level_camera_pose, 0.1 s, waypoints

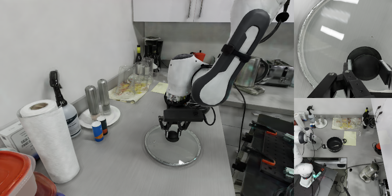R 118 440 478, 0 100 -1, -100 0 2, 46. Camera 491, 0 47 88, 100 -1 0
R529610370500600499400500502046

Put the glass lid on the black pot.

R530592371500600499400500503005
